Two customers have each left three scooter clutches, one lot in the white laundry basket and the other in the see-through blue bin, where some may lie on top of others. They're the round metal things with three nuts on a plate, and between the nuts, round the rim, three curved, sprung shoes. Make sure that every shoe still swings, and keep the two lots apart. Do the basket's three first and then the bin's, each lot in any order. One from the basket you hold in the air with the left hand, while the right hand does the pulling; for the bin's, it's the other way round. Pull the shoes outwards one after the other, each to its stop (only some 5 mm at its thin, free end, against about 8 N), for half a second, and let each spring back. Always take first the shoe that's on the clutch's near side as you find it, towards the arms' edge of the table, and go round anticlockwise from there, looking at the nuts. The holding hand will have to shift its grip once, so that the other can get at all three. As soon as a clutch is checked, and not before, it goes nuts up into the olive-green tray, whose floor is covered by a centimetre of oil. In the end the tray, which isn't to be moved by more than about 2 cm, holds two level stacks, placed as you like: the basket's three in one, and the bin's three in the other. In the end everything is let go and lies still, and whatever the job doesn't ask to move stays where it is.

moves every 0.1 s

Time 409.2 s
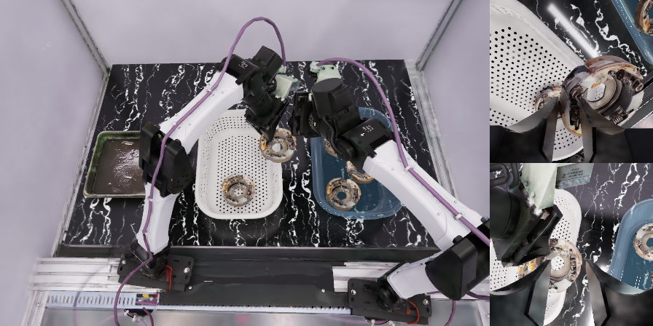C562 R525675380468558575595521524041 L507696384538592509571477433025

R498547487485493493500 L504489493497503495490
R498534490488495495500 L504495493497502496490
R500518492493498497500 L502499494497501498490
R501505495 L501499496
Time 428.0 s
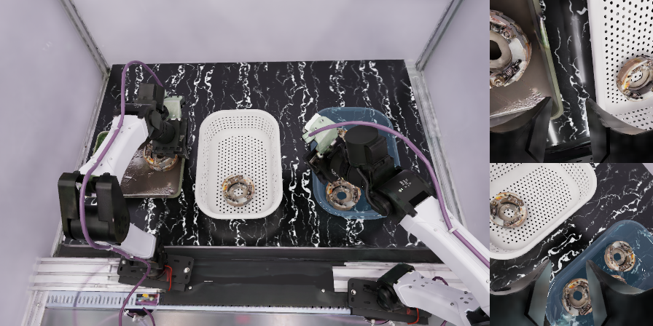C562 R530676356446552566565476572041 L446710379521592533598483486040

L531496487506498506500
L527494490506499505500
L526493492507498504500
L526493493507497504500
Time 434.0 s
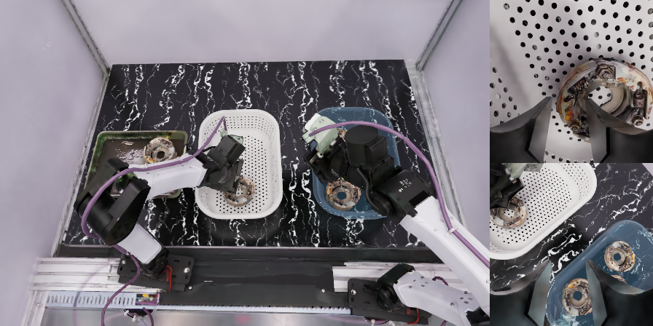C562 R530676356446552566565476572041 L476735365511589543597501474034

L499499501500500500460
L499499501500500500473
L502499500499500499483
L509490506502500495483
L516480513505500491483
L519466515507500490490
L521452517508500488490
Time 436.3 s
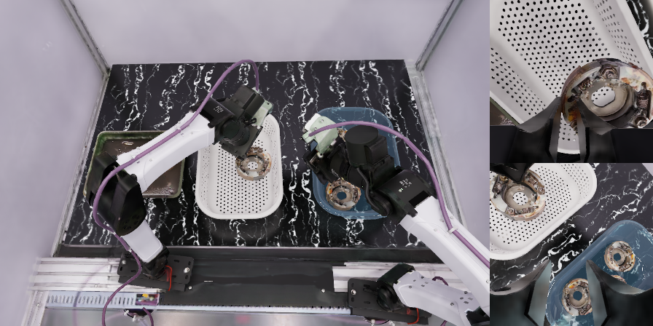C562 R530676356446552566565476572041 L490701373521591536581504442018

L549466517502530493490
L552469518502532493490
R498501500 L551468517502533493490
R496501501 L549465515502534492490
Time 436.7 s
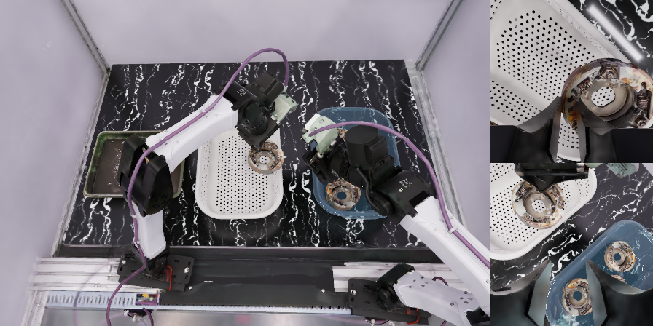C562 R530676356446552566565476572041 L501701379525593526564505423018

R486505504500500501500 L542464510502534492490
R475508506 L534465505501534492490
R463510509501500503500 L524467498501527493490
R460510512502501504500 L517468494500520492490
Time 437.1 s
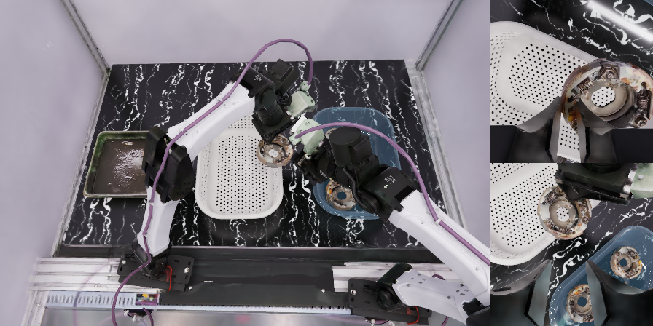C562 R523680357445554564562476574041 L508701383529594518542505409018

R467506512502503505500 L513469492500514491490
R472502512503504505500 L512468492500510490490
R477499511503504506500 L513467494501507489490
R478498510503503506500 L514467495501505489490
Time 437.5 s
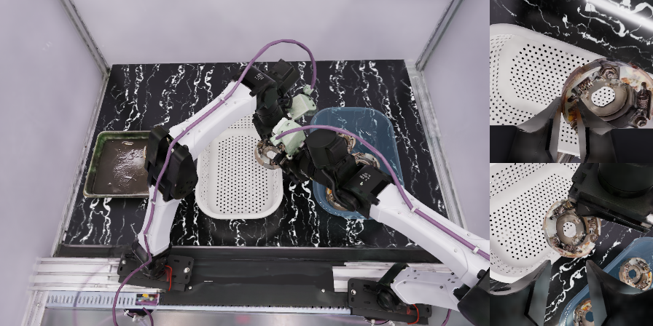C562 R515684360445554564563476574041 L508700382528595515536504407018

R480497508502503505500 L514468496502504488490
R482496507502503505500 L513470496501503489490
R485495505502502505500 L510477496501503491490
R487495505502502505500 L507480497501502493490
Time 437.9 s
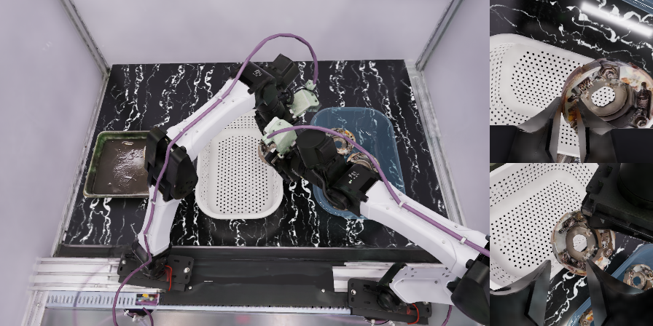C562 R511685361445552565564476573041 L511696382535593514533502406018

R488495504502502504500 L504485498502501495490
R486497504501502504500 L501489498502500497490
R486497503501502504500 L499491499
R489496503501502504500 L499492499
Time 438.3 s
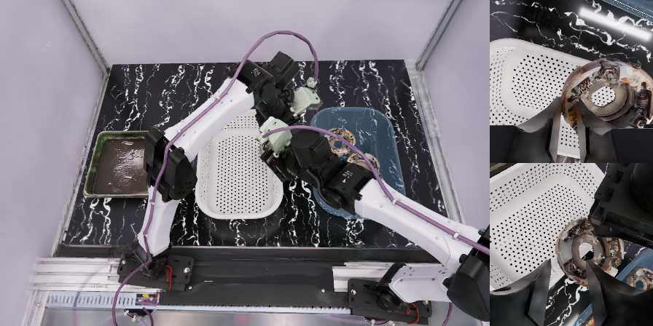C562 R508685362445552565564476573041 L511694381537592514532501405018

R492495502501502504500 L499495500
R494494502501502504500
R495494501501501504500 L500505501
R495495501501501503500 L500507501
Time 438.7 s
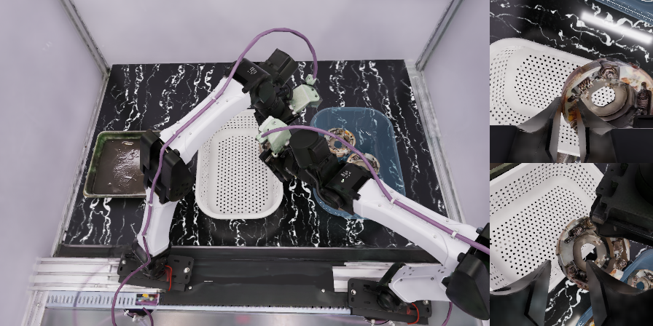C562 R508685363445551566565477573041 L511691381539591516532502405018

R495495501501501503500 L500507501
R496496500 L500507501
R497497500 L500507501
R499498500 L500506501
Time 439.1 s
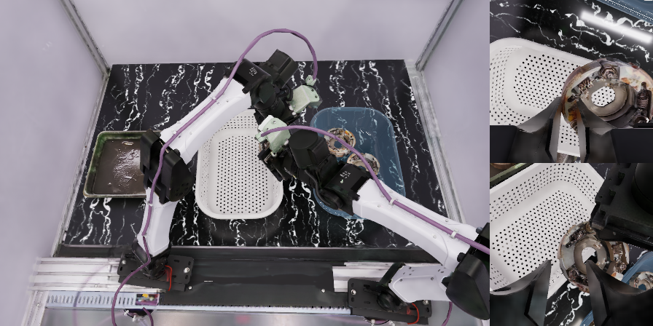C562 R507684363444549566566478572041 L511692381539591515532502405018

L501505501
L501503502
L500503501
L500503501
L500503501
R497504502 L500503501
R494508505 L500503501
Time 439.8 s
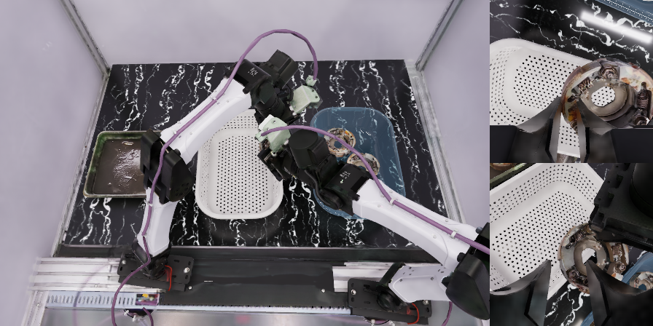C562 R506684363444549567566478572041 L511692381539591515532502405018

R492512508 L500503501
R492513509 L500503501
R494511508 L500503501
R495508507 L500503501
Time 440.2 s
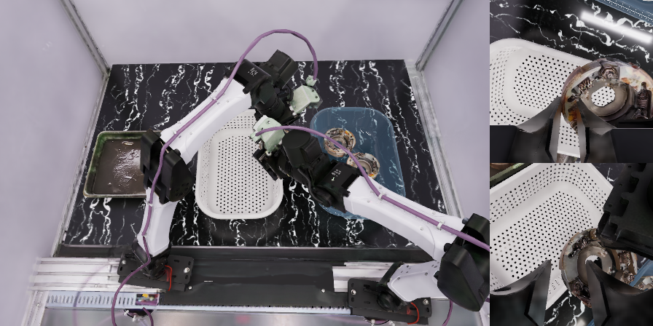C562 R504688365444550566566478572041 L511692381539591515532502405018

R497505505 L500503501
R498507505 L500503501
R498508505 L500503501
R498510505
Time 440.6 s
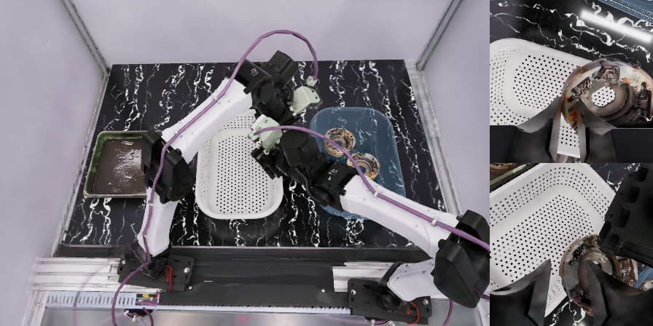C562 R503689367444549567566478572041 L511693381538591515532502405018

R499510504
R500508503
R502506502
R502505501
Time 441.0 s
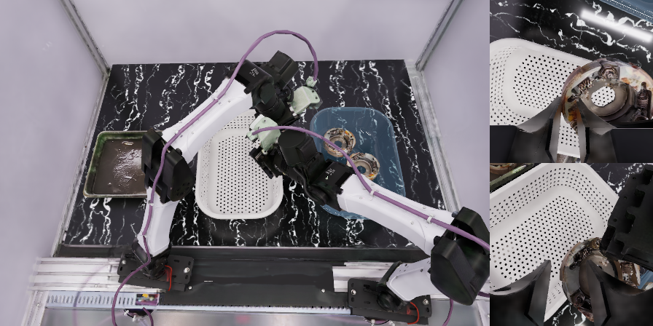C562 R502689367443548567566478572041 L511693381538591515532502405018

R503506501
R503506500
R503506500
R503506500
R502506500
R502506499
R501506498
R501505498
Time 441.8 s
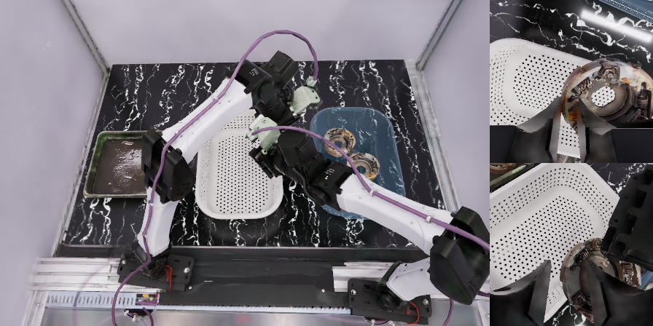C562 R502690367444548567566478572041 L511693381538591515533502405018

R501504498
R501503499
hold
hold
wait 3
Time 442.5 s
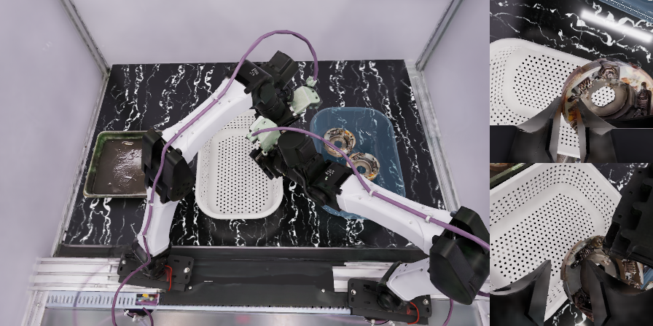C562 R502691367444549567566478572041 L511693381538591515533502405018

R502500500499499500460
R503500501499499501460
R502500499498499501473
R500500498499498501476
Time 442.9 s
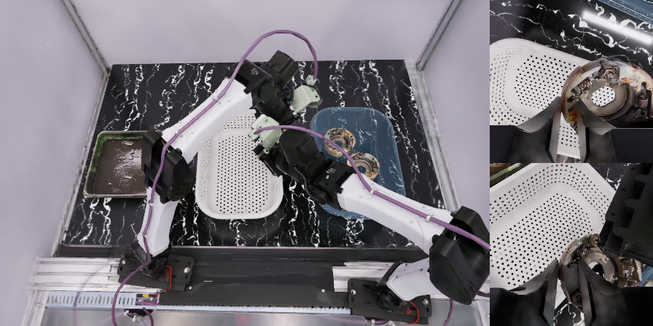C562 R503691368444549567567478571025 L511693382538591517534503406018

R498500495499493500476 L499500497
R498500494500488500476 L499500497
R497500491500482500490 L499500497
R496500489500479500490 L500500496
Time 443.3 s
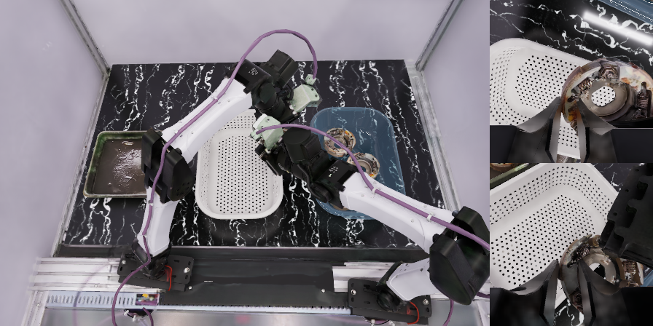C562 R503691368439548563562479576024 L511693382538591517534504406018

R496500488501480499490 L500500495
R496501489501483499490 L499500495
R497501490501487498490 L499500495
R497501490501489498490 L499500495498502501490
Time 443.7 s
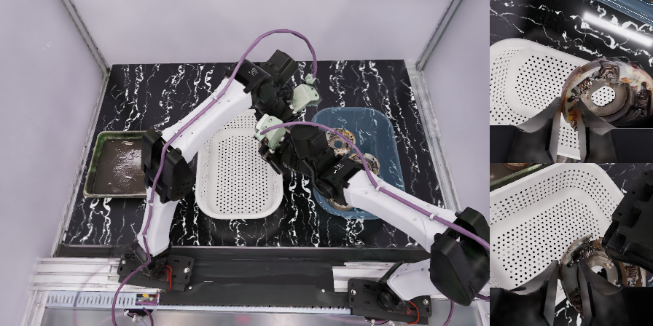C562 R503691368433548557555481581024 L511693382538591518535503406018

R496501491501490497490 L499500495498503501490
R496501491502491497490 L499500495498503501490
R497501491502491497490 L500500496498503500490
R498500492502493497490 L501500496
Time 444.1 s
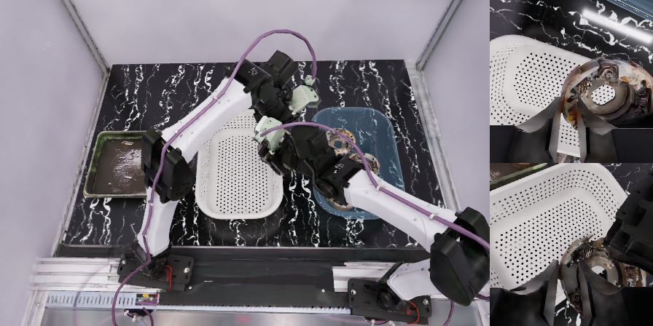C562 R502691367431548554551480584024 L510693382537592516534503406018

R499499495501495498490 L503499498
R500499496501497499490 L504498499
R501498498 L504498500
R500498499 L504498501
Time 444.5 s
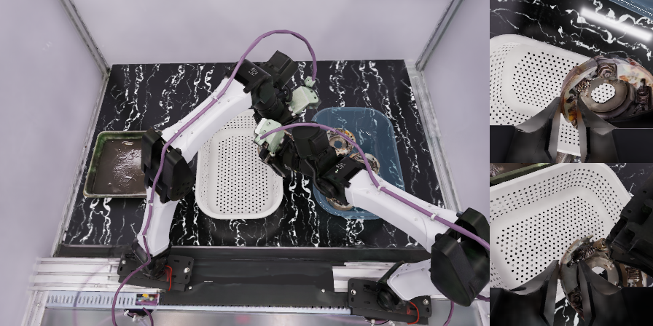C562 R503691366430549552548479585024 L510693381537592515533502406019

R500498500 L503498501
R499498500 L503498502
L503499502
L502499502
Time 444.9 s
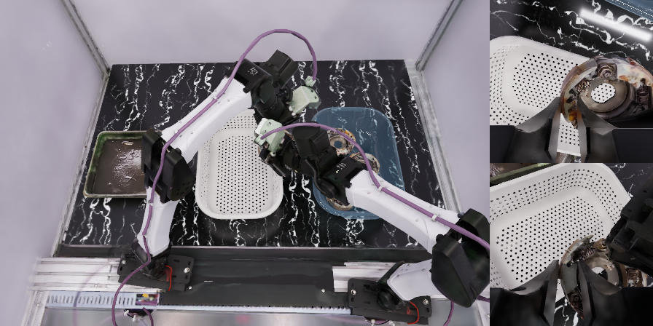C562 R503691366430549552548479585024 L510693381538592514532501405019

L502500502
L502500502
R500500502500506500490 L502500502
R501500504500513500490 L502500502
R501500506499519500518 L502500502
R502499508498524501518
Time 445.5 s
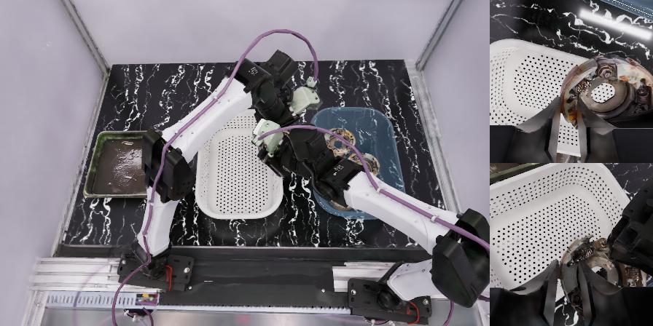C562 R502691366434550556552476582032 L511693380538591513529501404019

R504496506498521502517 L500500502501496500490
R506492507497519504500 L500500504501496500490
R510483502497516505500 L499499506502495500490
R512473494497515506500 L498499506502495500490
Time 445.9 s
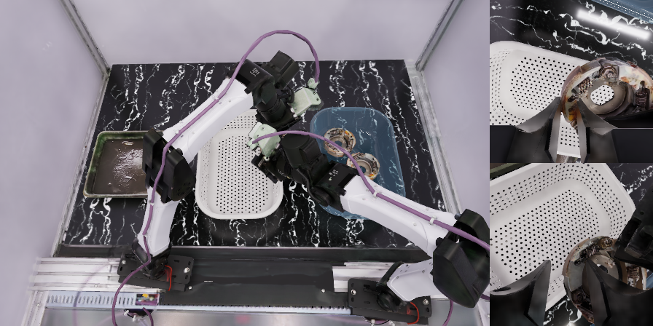C562 R502692364439552560556475579042 L512693380539591512530500404018

R516468493495519510500 L496500506502491501490
R519466495494524514500 L495500506501489502490
R523471503492530517500 L492500506501486503490
R526478507490533517500 L490501506501484503490
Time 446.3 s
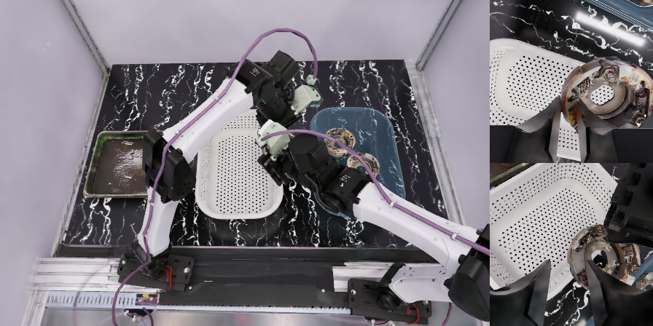C562 R507686360443550565566481573042 L512693380539591514538499407018

R529483511488534518500 L488501507501483504490
R532484513488535518500 L487501507501483504490
R533484518488536519500 L486501506501483504490
R534484522489537519500 L484501506501482504490
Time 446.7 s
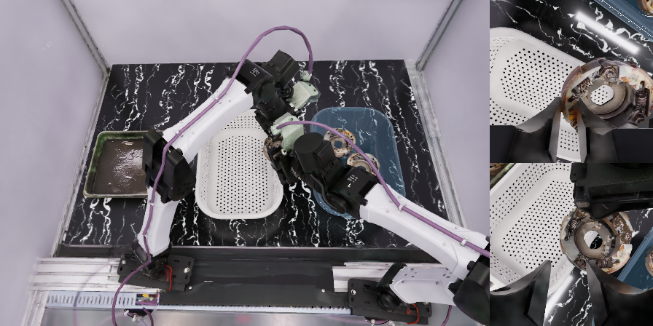C562 R513686361452553570581496558042 L512693381536592518550498413018

R532486526489537519500 L483501506501482504490
R529490526489536518500 L482501506501482504490
R522491522492530514500 L483500506502486504490
R518496522492528513500 L484498506503487504490
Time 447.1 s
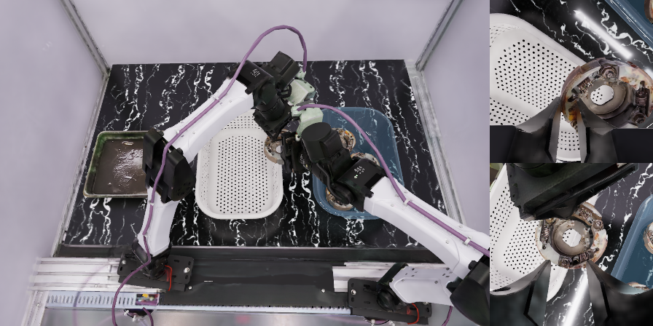C562 R519684365462555575591509540042 L511694382532593521561497421018

R516500522492527511500 L484497505503488504490
R516501523492528511500 L484497505503488504490
R515498521495524509500 L484497505503490503490
R513496519495524509500 L484496505503490503490
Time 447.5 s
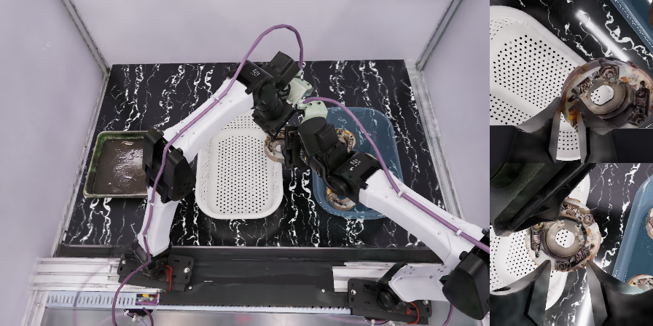C562 R521687368469559574595516527042 L510694382529593523567497426018

R513496519496524509500 L484496504502490504490
R512496521495525509500 L484495504503490504490
R513498520495525509500 L484495504503490504490
R513498519495525508500 L484495504503490504490
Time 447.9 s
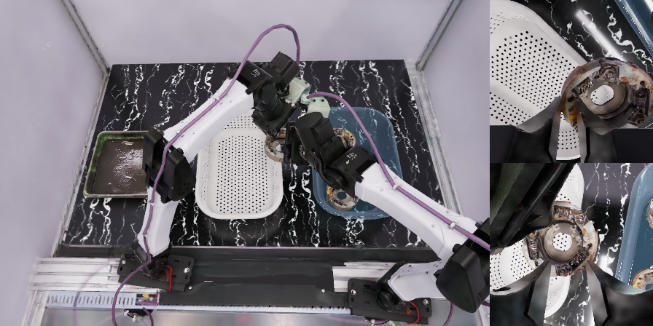C562 R522688370474562574596521516042 L510694383527593524572497430018

R512498518496525508500 L484495504503490504490
R511496517497522506500 L485495504503492504490
R511495515499519505500 L485495503503494504490
R512495513500516504500 L486495503503496503490
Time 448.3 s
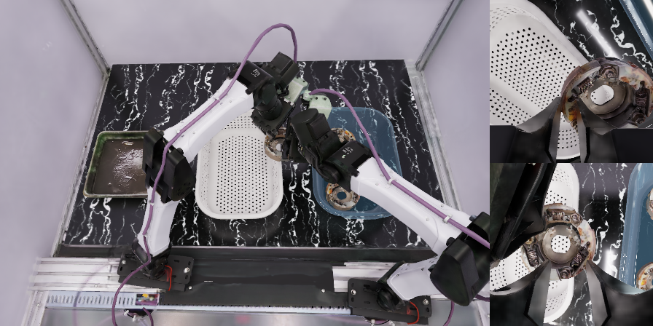C562 R522689371477564573597524508042 L509694383525593525575498434018

R512495512501515504500 L486494504503497503490
R512495512501514503500 L486494504503497503490
R511495512501514503500 L488494502503498503490
R510494511501513503500 L490495501502498502490
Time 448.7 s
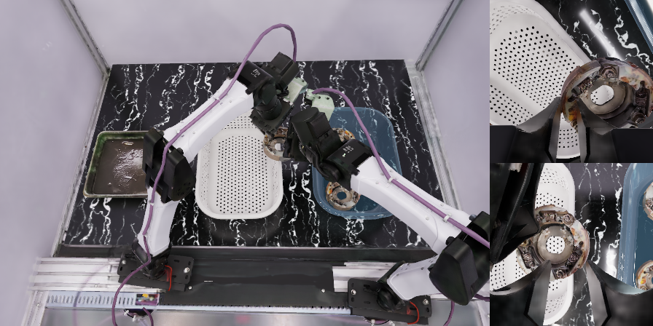C562 R523688372480564574597525503042 L508694383523593527576500435018

R507495509501511503500 L491495500
R505497505501507502500 L494494499
R503498503501504501500 L496495500
L499497500
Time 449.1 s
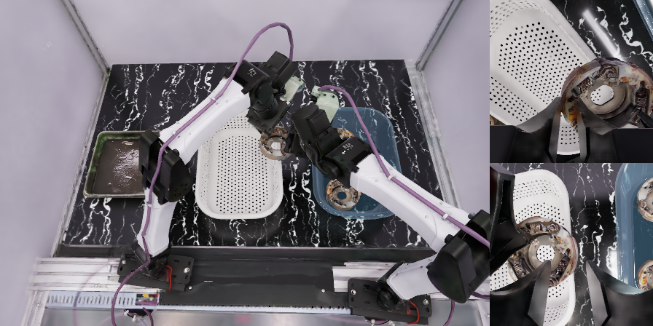C562 R525687374485563576596527496042 L506693383522593528577501436018

hold
L502502500
L502503500
L502503500
R498504503500500502500 L502503500
R498507505500501503500 L501503500
R497511508500501503500 L502503500
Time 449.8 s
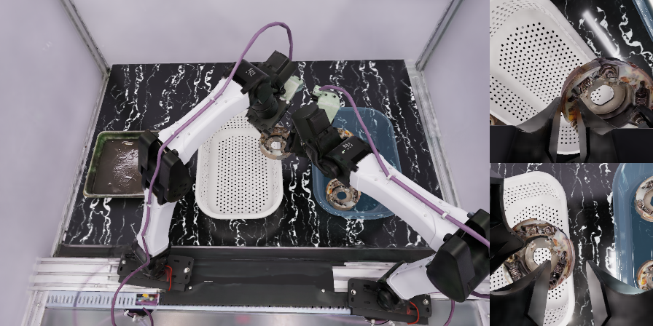C562 R526688375486563576596527494042 L506692383522593529577501436018

R495512509501501503500 L501503500
R494514508 L501502500
R494514506 L501502500
R496513504 L502502501
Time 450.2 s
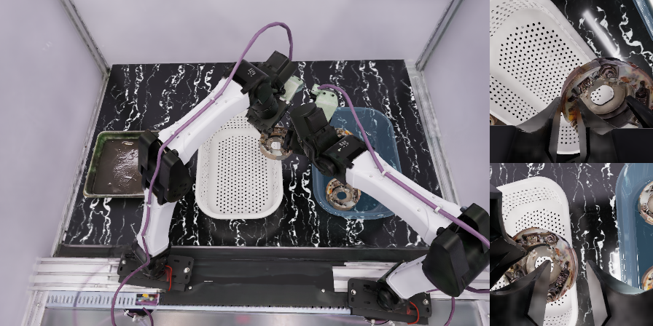C562 R524689378486562577596529494042 L506692383522593529577501436018

R497515503 L502502501
R497517503 L502502501
R497519503 L502502501
R498517502 L501502501
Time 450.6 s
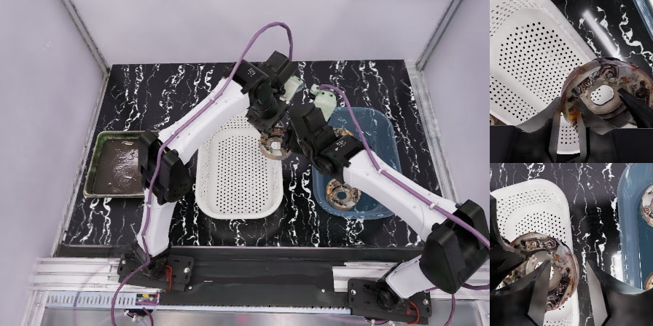C562 R524691379487562577595529493042 L506692383522593529577501436018

R498514500 L502502500
R498511498 L501502501
R498510497 L501502500
R498511497 L501502501
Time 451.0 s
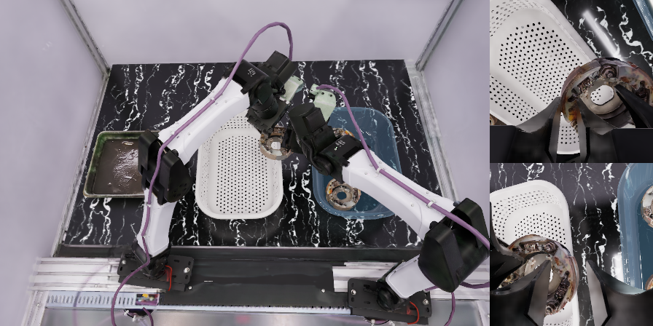C562 R524692380487562578595529493042 L506692383522593529577501436018

R498511497 L501502501
R498509497 L501501500
R498504498 L501501501
R498501499 L501501500
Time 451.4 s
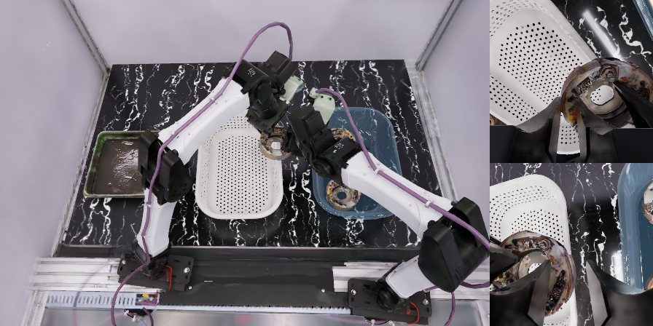C562 R524695379486563577595529493042 L506692383522593529577501436018

L501501500
L501501500
hold
hold
hold
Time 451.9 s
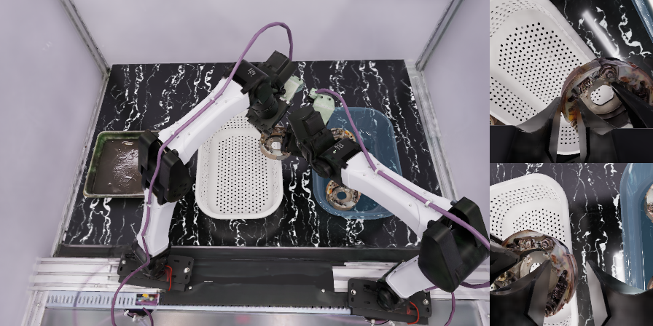C562 R523695379485562577595530494042 L506692383523593529577501436018

R500499499499499500460
R499500498499499500460
R500501498499500499472
R501501498499500499473
R501501499499495499473
R502501500500490499490
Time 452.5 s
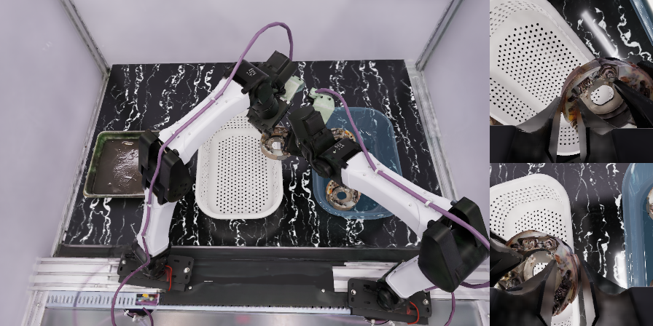C562 R523695379484562576595531495028 L507693383523593528577500436018

R503501501500484499490
R503500502501480499490
R502498501501481499490 L499497500
R501496499502484499490 L498496499
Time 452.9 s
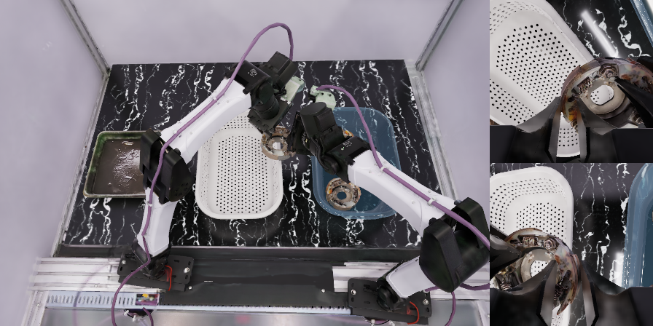C562 R524696381473563573595532507028 L507694384523593528578500437018

R500496498502489498490 L498497499
R500496497502491498490 L497497498
R500496496501493498490 L496497498501503501490
R500496496501493498490 L497497498501503501490
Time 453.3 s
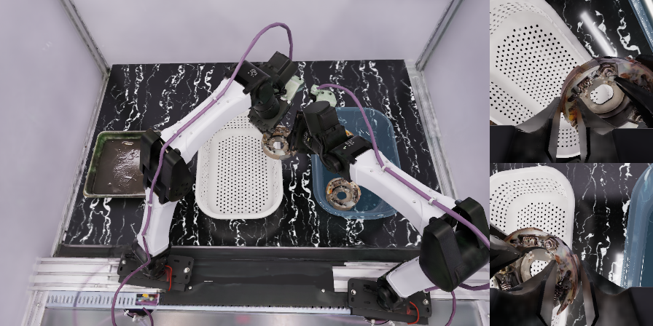C562 R524696381471562573594532510028 L507694384523593529578500438019

R500496496501494498490 L497497498500503501490
R500496496501494498490 L496497498
R500496496501495498490 L496497499
R500496496501497499490 L496497500
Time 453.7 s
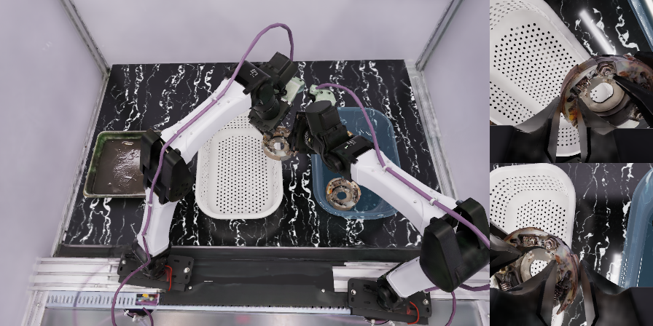C562 R524696381469562572594530514028 L508694383523593527577499437019

R500496497 L496497501
R500497498 L496497503
R499497498 L496497504
R499497498 L496497504
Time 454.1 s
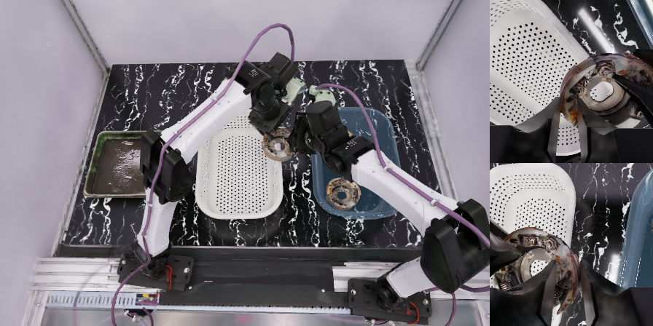C562 R525696381469562572594530515028 L508694382524594526576498435019

R496487500502506503490 L494502504502499503490
R493478501504512505490 L492507503501499505490
R493478501504518506490 L492507503501499505490
R493478500503524506490 L492507503500498505490
R494478503504522506490 L494506504500496503490
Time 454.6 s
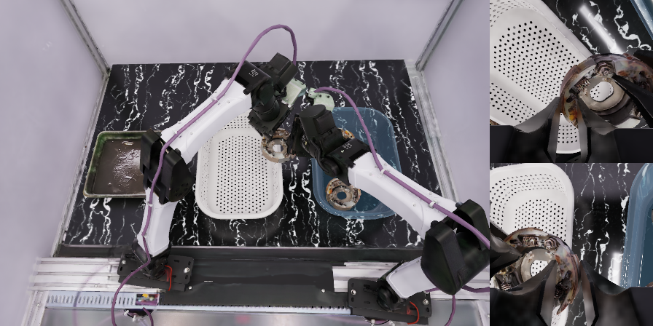C562 R524696379475563573595530507028 L507694381524594524573499431019

R496477506504519506490 L495506505499494502490
R497477509505515506490 L496505507499493501522
R497477511505512506490 L496505508499493501522
R497477511506511506490 L495501509499493501521
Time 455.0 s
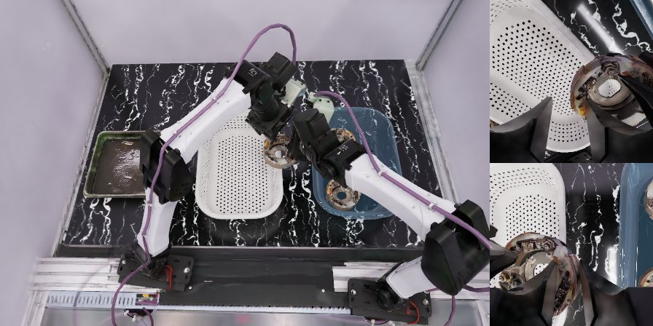C562 R525698376482567572597525500026 L507693382524594524573498432040

R493471516508510509474 L495498508499494502500
R489466521511511511474 L494490506498494502500
R486462524513511513474 L494486500495495502500
R487463521513515512490 L493494493493488500500
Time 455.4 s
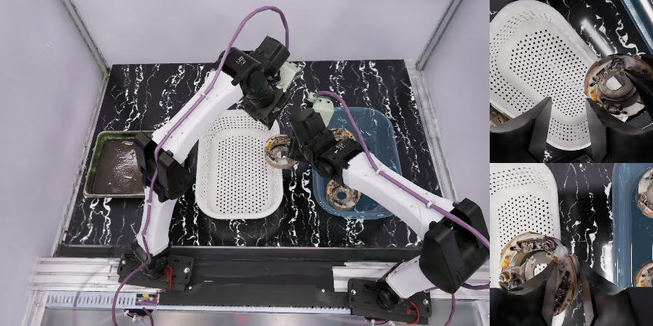C562 R525696376487567573597524495026 L505682386528590532576500435040

R490471514511518510490 L491508487489482499500
R495483506508519507490 L490519478486477497500
R500495499504520503490 L490513473488474494500
R506503494501521500490 L495504474492472489500
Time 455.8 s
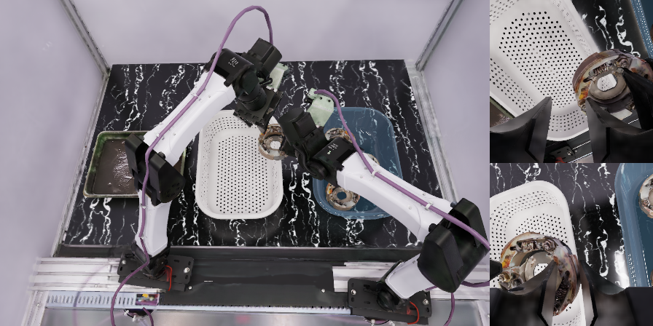C562 R522691377495562579594529484026 L500683382525592529586493450040

R509504493500522499490 L500501477494471487500
R511503493501522499490 L506507482494472487500
R512500494502521499490 L510515485492475489500
R513499496503519498490 L512521488492478492500
